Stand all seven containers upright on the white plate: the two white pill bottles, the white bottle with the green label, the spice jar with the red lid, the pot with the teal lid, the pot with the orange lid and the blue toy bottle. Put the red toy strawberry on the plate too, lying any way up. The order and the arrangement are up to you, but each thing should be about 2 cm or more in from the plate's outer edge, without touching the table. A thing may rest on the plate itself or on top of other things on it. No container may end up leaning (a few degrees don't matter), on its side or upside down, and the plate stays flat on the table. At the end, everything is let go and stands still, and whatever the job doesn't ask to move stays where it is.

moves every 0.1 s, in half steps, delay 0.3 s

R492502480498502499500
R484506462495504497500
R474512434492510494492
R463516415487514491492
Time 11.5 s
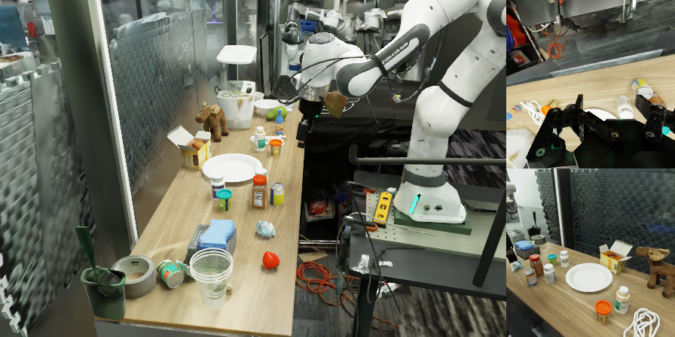C528 R543647565495598521463518409082e656537544

R463516415486516488494
R463518412483518484500
R461518411482520483500
R459520406480522483500
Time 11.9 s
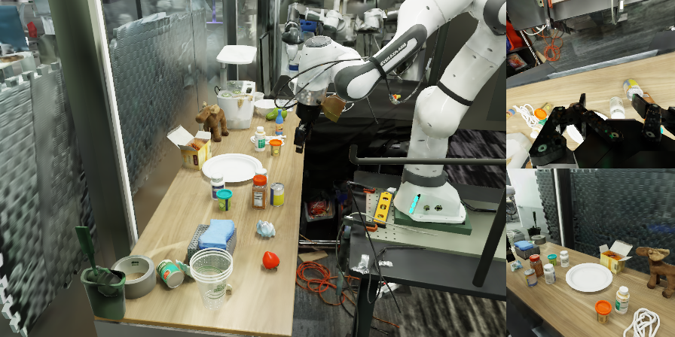C528 R540649556498598518460515410074e651536545

R469514427485516485500
R468516424483518484500
R468516420482520483500
R464518409479522480500
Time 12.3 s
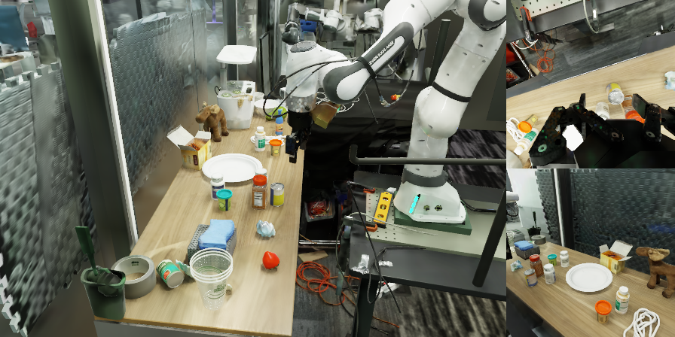C528 R535652544504599510454511412074e641535547

R470512428483518484500
R469514425484520483500
R468516420483522482500
R465518407479524480500
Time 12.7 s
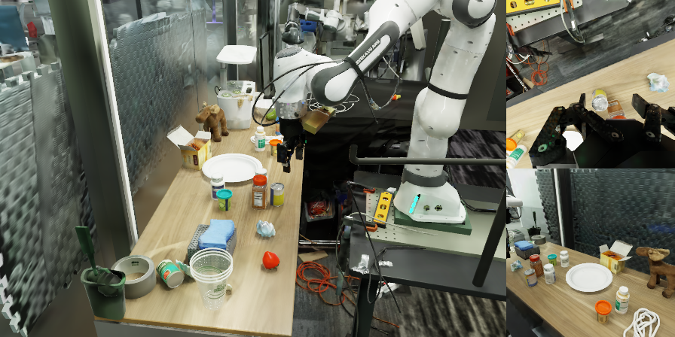C528 R531655534510599501447507415074e630535549

R471512426482518483500
R469514425483518482500
R467516421481520481500
R464518409479524480500
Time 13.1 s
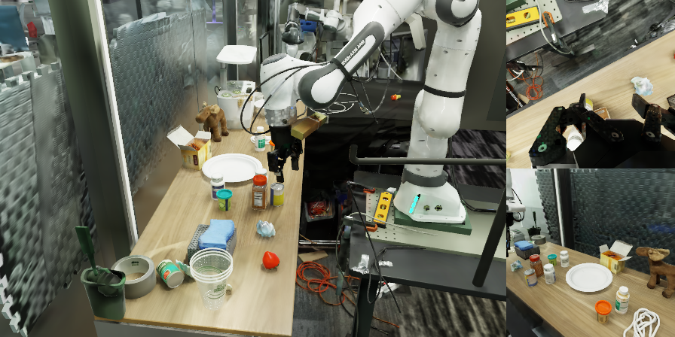C528 R527658523516598492440503420074e620537551

R471512426483518484500
R470514423483518482500
R468514420483520482500
R464516409479522480500
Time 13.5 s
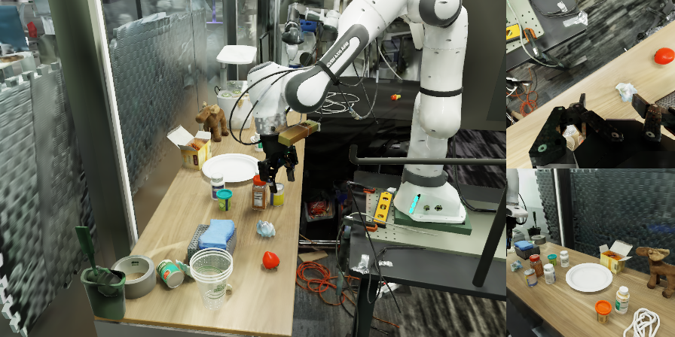C528 R522662513521596482434501425074e610540553

R472512429483518484500
R469514425483516484500
R467516421483518484500
R464518411483520484500
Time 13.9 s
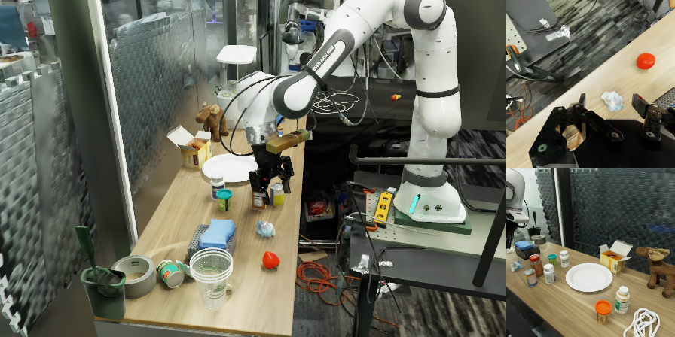C528 R518665501526592471427499432074e600544553

R469514427487516486500
R467514433488514489500
R469514438489512490500
R470512441489512492500
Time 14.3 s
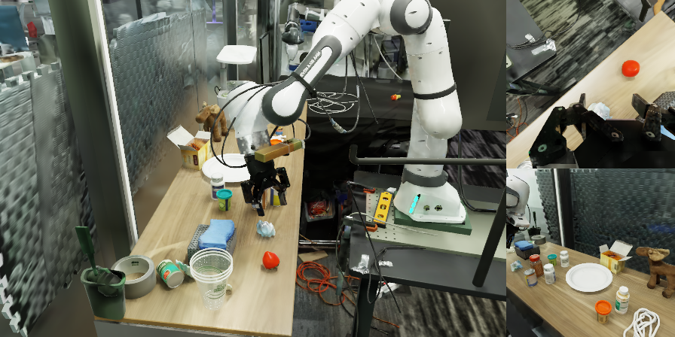C528 R515668493529589465423499436074e593548554

R470510446490512493500
R476508456492510494500
R478506464494510494500
R481506467496508495500
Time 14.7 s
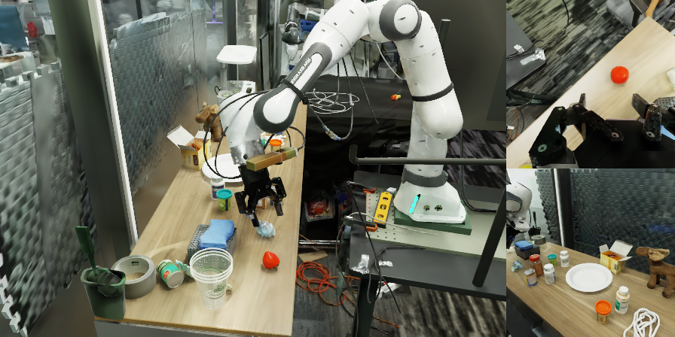C528 R512671485530586460421500439074e588552553

R482504470496508495500
R484504471495506497500
R484504471495506497500
R484504474496506498500
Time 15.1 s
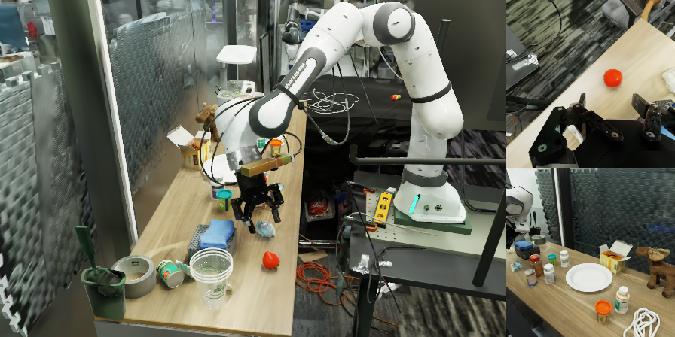C528 R511673482531585458419500441074e584555553

R485502476497506496500
R488500480497506496500
R490496485497506496500
R492494489
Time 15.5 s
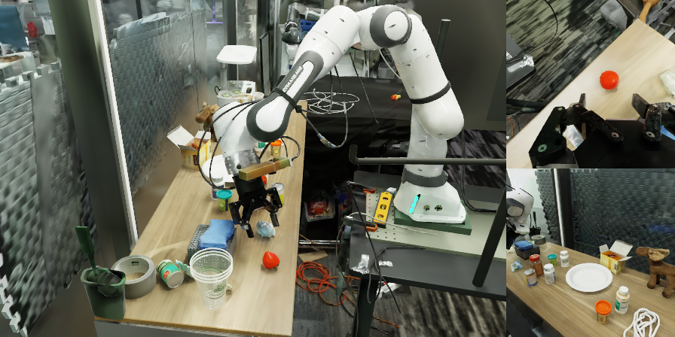C528 R510674480531584457419500441074e582556552

R491494491
R493492492
R495494493
R498496495
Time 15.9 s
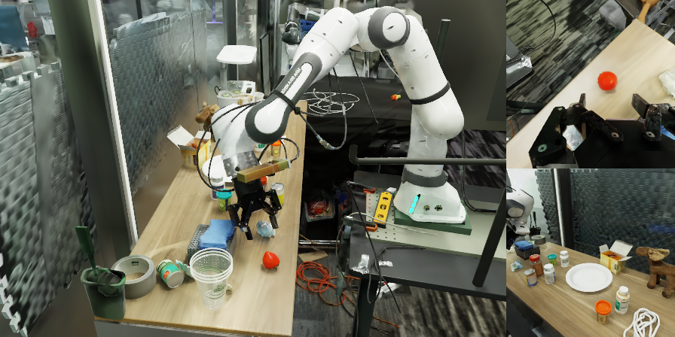C528 R509675479531584456419500442074e582557552

R500498496
hold
hold
hold
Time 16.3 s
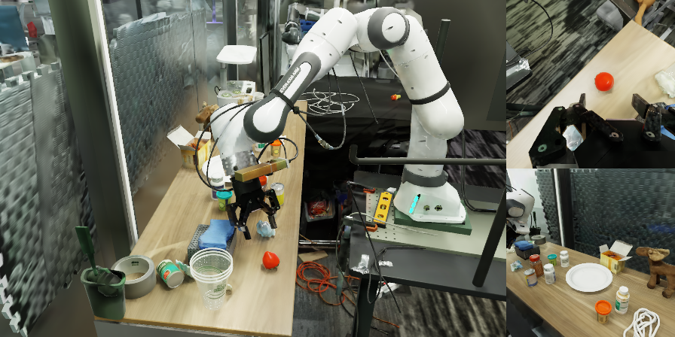C528 R508674478531584455417500444074e581557552

R504498502
R503498504
hold
hold
hold
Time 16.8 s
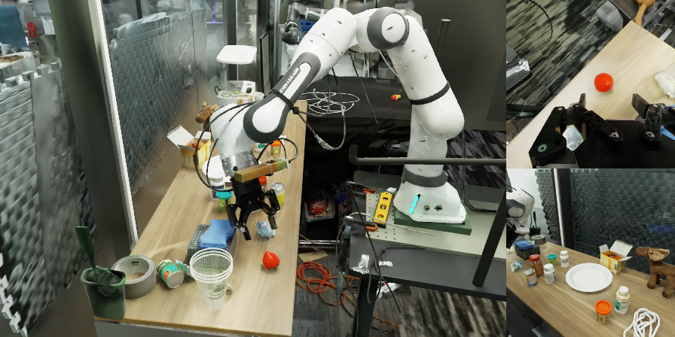C528 R508674477531583455417500444074e581558552

R506518485
R510536469
R510534469
R511546467
R507548470
R507548474
